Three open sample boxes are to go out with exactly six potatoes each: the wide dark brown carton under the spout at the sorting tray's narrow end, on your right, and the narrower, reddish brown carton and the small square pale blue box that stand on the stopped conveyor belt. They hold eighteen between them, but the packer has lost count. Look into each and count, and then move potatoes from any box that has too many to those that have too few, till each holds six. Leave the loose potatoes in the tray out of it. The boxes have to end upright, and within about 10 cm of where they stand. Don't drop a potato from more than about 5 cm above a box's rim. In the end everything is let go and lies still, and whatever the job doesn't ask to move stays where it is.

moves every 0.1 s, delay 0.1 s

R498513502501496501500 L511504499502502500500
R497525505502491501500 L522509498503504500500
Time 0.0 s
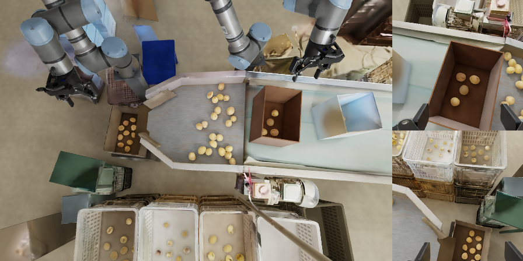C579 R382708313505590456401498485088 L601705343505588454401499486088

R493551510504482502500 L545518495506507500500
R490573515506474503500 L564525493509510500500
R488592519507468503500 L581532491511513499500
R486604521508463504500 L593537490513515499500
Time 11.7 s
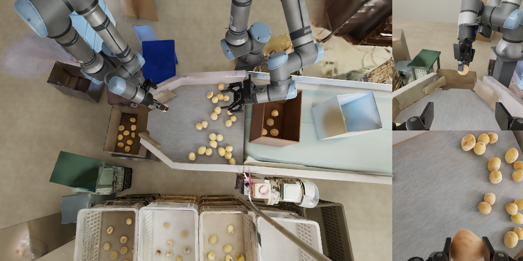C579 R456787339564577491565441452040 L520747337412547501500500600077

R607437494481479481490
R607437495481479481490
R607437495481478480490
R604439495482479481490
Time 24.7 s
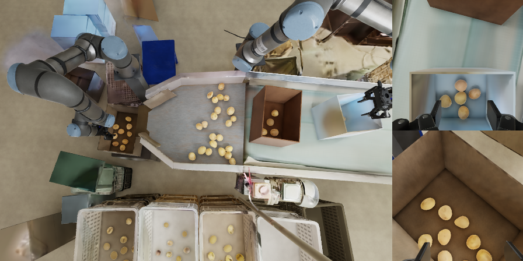C579 R347869321533592519558496419087 L681740327481598499487499599060

hold
hold
hold
hold
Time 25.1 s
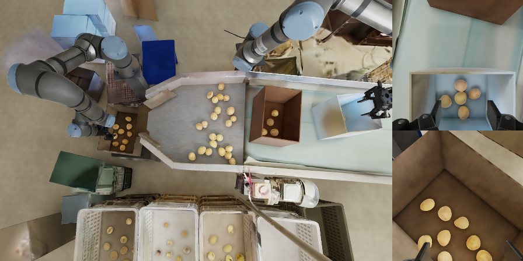C579 R348869321533592519558497418087 L681740327481598499487499599060

hold
R501511498500499500479
R501522495500500500479
R503545490499500499479
R504564485
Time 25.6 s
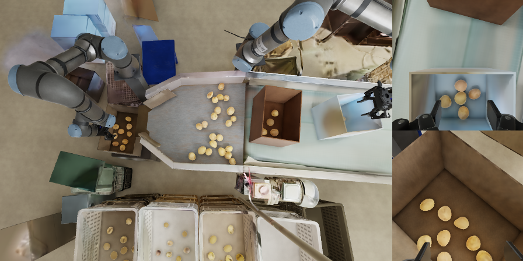C579 R348871320533592520558496419074 L681740327481598499487499599060

R505582480499501499493
R506594478
R506597477
R506598478
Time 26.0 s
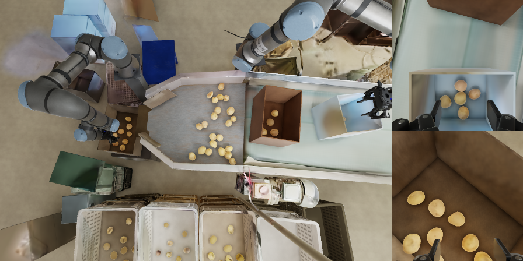C579 R349891315534592519558495418067 L681740327481598499487499599060

R506583482500501500500
R505569485
R504547491
R502530494
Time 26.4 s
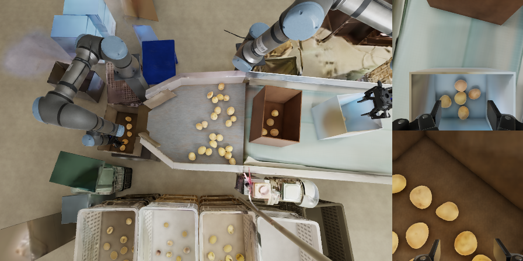C579 R351910311534592518557495418067 L681740327481598499487499599060

R501517497
R500509499
R500505500
R500503500
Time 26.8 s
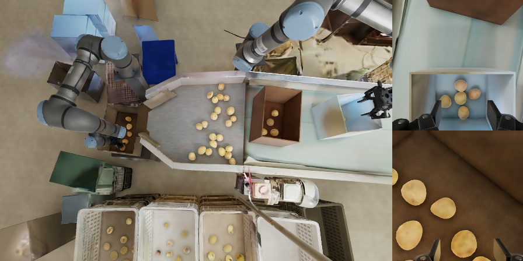C579 R351913310534592518557495418067 L681740327481598499487499599060

hold
hold
hold
hold
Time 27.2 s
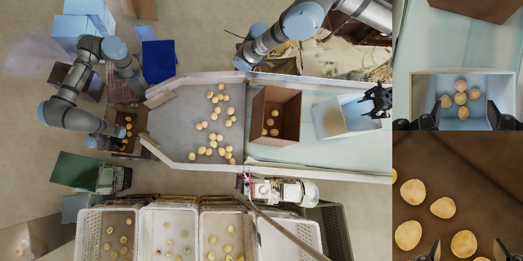C579 R351914310534592518557495418067 L681740327481598499487499599060

hold
R501510500 L488500501500500502500
R501520501 L476500502500500504500
R501528501 L451501504500501508500
R501533501 L429501506499502511500
R501533500 L410501508499502514515
R501532500 L397501509499502516515
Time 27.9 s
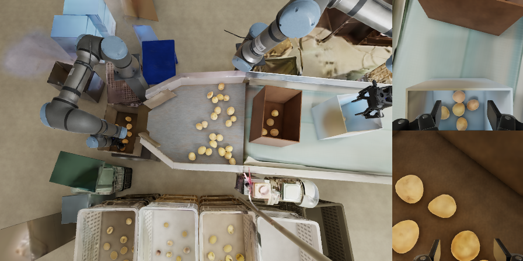C579 R351921310534592518557495418067 L669740328475597499488498599060

R500524500500500500460 L389501510499502517515
R500517500500500500460 L385501510499502518515
R500510500500500500460 L384502511499502518500
R500505500 L383502511499503519500
